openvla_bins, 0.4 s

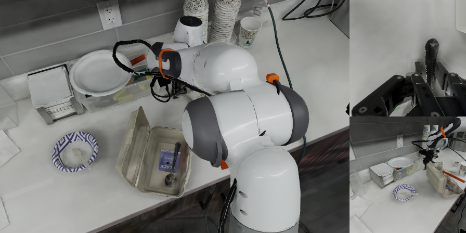R 2 -93 1105, -13 56 82, -28 -82 51, 26. Camera 907, 0 -52 -85

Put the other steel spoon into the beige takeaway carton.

128 131 128 128 128 129 0
